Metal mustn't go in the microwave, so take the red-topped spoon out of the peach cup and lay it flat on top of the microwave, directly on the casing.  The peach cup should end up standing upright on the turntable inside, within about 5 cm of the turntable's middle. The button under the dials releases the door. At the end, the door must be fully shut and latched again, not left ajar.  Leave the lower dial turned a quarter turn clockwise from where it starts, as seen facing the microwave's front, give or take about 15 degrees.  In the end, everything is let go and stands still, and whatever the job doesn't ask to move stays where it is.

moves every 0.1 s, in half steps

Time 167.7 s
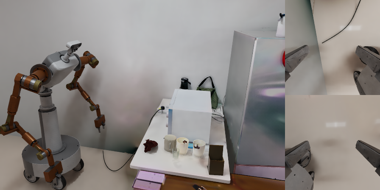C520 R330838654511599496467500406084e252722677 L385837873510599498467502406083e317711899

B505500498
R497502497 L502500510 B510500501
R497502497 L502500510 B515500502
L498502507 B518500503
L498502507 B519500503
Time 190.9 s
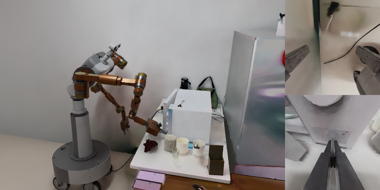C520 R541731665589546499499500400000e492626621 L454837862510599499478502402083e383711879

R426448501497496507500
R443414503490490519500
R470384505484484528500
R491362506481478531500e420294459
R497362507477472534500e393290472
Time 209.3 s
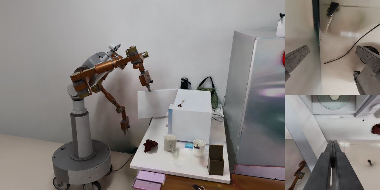C520 R512672737532594492476500403000e488596660 L455837861510599499478502403083e384711879

R444478606504516516500
R453494612502522510500
R465520591501522504500
R475540566500520502500
R483560533498516499500
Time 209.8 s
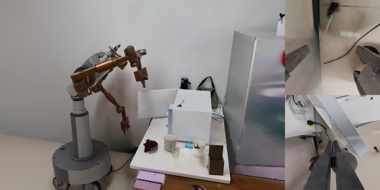C520 R503675760525596488457500410000e483600684 L455837861510599499478502403083e384711879

R493572504497512495500
R495560495497508497500e512544507
R499540496499506496500e511538502
R498520499
R498506499
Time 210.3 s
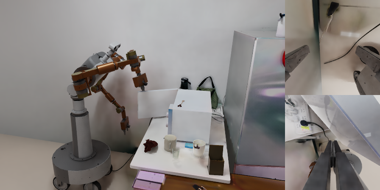C520 R503686760527595485452500412000e485608687 L455837861510599499478502403083e384711879

hold
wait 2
R503500485500498500500
R503500470
R507500453498498499500
R509500444497496497500
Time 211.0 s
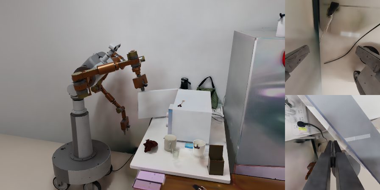C520 R503687753528595485454500411000e487607680 L455837861510599499478502402083e384711879

R514502431497494495500
R518502422496494491500e520498429
R532504404495492487500e520496413
R544506391495490487500
R556506390494490485500
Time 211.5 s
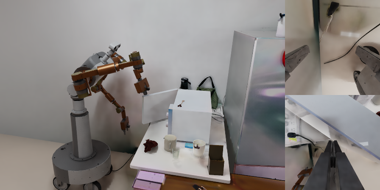C520 R511688729539591483461500408000e491605660 L454837861510599499478502402083e384711879

R564506390494490485500
R572506398492490485500
R582506406494490485500
R585504418494490485500
R583504427495490487500
